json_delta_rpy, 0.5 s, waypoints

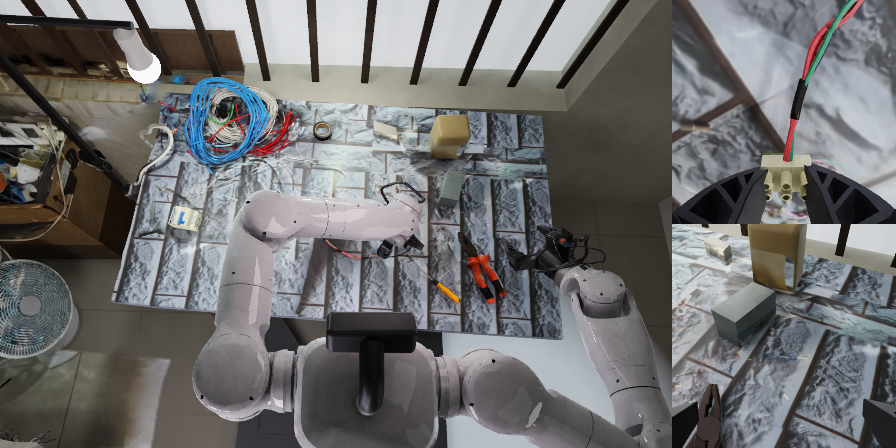R 357 -405 164, 73 32 -60, 41 -91 0, 89. L 395 -110 33, 17 -10 -98, 53 85 0, 25. Camera -23 48 1292, 34 1 -94, 3 -100 0

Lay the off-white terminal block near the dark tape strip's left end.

{"left": {"position": {"x": 30.6, "y": 20.9, "z": 1.8}, "rotation": {"roll": 2.0, "pitch": 3.4, "yaw": 34.6}, "grip": 0.00}}
